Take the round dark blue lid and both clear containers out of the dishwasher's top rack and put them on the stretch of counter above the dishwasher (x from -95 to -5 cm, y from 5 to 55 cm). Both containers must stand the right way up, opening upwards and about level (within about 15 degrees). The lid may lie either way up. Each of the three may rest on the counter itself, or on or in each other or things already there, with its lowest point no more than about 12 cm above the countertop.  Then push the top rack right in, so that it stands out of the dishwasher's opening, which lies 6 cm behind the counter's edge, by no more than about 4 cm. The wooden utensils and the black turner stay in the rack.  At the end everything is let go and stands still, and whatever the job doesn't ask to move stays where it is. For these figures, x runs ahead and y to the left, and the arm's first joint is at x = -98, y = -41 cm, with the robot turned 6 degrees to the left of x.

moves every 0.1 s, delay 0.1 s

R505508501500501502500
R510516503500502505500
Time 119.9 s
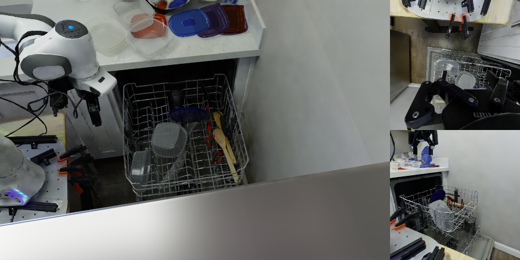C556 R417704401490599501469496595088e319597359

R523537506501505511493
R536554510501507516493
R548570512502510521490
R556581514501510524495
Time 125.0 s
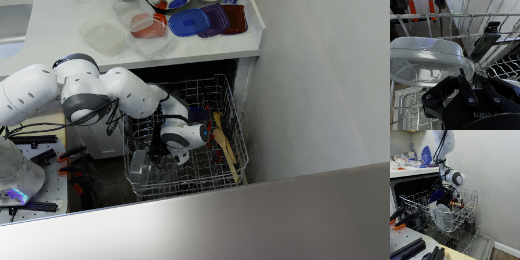C556 R443798419427567514509489599018e421657389

R495500497
R495500497
R495500497
R495500497
R495499497
R495499497
R495499497
R495499497
R495499497
R496494497
R496489497
R497477497
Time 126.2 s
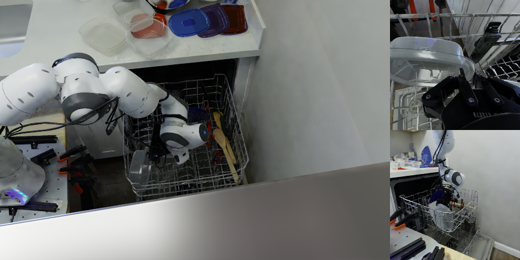C556 R443798419428568513508489599018e421656390

R498464497
R499447498
R498434498
R497414499
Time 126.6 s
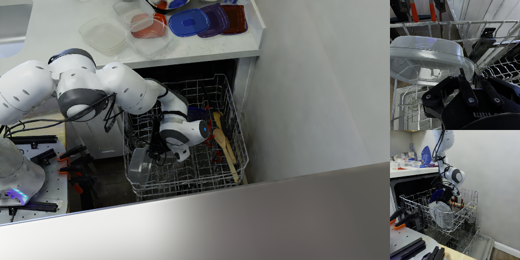C556 R444791419429569514507488599018e419651389

R496400499
R495395500499500501490
R494396499499499500490
R489403500502497498490
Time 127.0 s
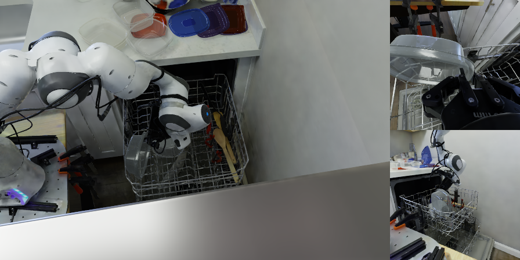C556 R445767421428568514506486599017e413635388

R483410500505494496490
R475418502510490494490
R469421503515487493490
R461425504521483490490
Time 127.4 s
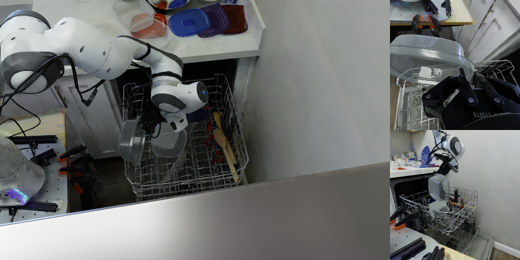C556 R441743423430570515500480598017e401618385

R456427505525480489490
R452429505528478487490
R451431504530477485490
R451433504531477484490
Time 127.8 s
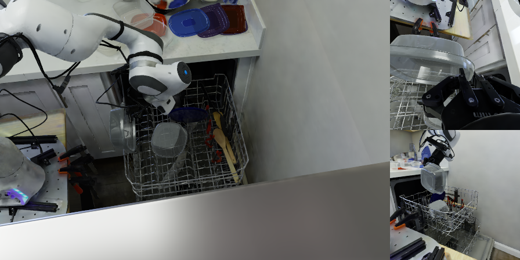C556 R430724427433572518479458588017e384604381

R452434504531477484490
R451437506531477483490
R449438509531477483490
R446444514530477483490
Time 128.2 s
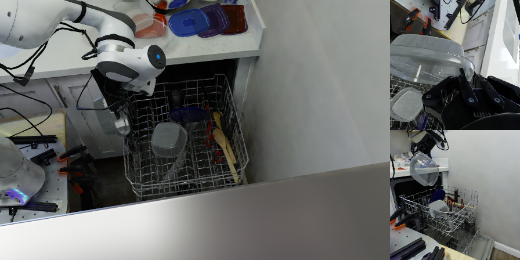C556 R416707430438574527454438563017e363595375

R443448520528477482490
R439456527527476481490
R436461533526476479490
R433469540525476478490
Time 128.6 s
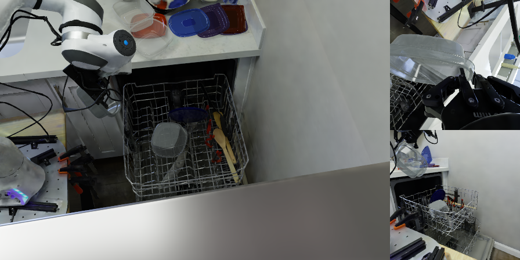C556 R399695437441573535434432531017e341593369

R432475545525477477490
R432481549524478475490
R432484551524478475490
R434486552524479475490
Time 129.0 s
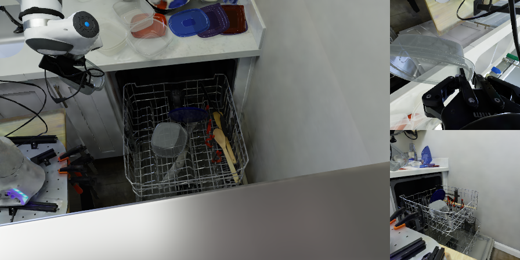C556 R377689452446574540419441498017e323595361

R436486554523479476490
R442488557522481477490
R446489561520482479490
R453493567518484482490
